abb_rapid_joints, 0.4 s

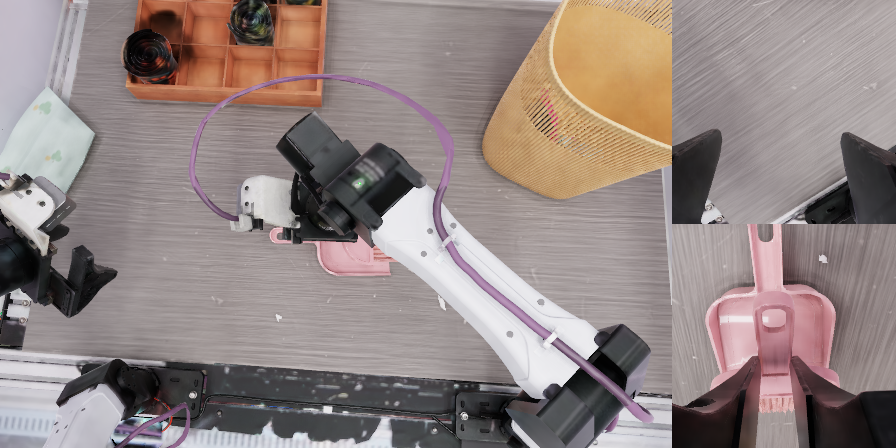R joints 46 115 103 -63 -15 -47, 277 18 122, -3 36 -93, 99 11 1, 22. L joints 31 60 59 -70 37 58, 206 337 181, 52 -38 -76, -56 -83 4, 87. Camera 161 -1 751, 18 1 -98, 7 -100 0
T_ROB_R: MoveAbsJ [46.4,115.5,103.3,-63.3,-14.5,-47.1], vmax, fine, tool0;
T_ROB_R: g_MoveTo 21.8;
T_ROB_L: MoveAbsJ [30.8,60.2,58.8,-69.8,36.7,57.6], vmax, fine, tool0;
T_ROB_L: g_MoveTo 87.3;

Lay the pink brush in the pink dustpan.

T_ROB_R: MoveAbsJ [46.3,115.2,103.4,-63.0,-14.6,-47.1], vmax, fine, tool0;
T_ROB_R: g_MoveTo 0.0;
T_ROB_L: MoveAbsJ [32.2,60.1,60.4,-69.6,40.0,59.3], vmax, fine, tool0;
T_ROB_L: g_MoveTo 87.1;
